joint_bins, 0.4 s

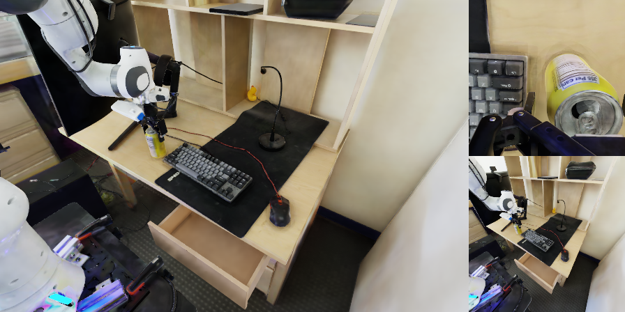R joints 18 23 6 -123 -3 146 26, 519 238 90, -1 1 -100, 0 100 1, 88. Camera 67 -469 631, 64 44 -63, 57 -82 1

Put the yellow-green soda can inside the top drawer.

129 128 128 128 128 127 129 186
